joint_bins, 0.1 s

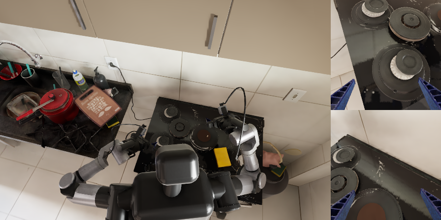R joints -17 -46 -29 -132 -61 91 -81, 435 -317 175, 78 23 -58, 26 -96 -3, 103. L joints -27 69 -27 -137 55 52 62, 377 92 73, 51 -57 -64, -67 -73 11, 103. Camera -141 22 1251, 52 -4 -85, -10 -99 -2

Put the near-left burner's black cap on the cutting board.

128 128 128 128 128 128 128 255 115 129 114 126 120 129 119 255
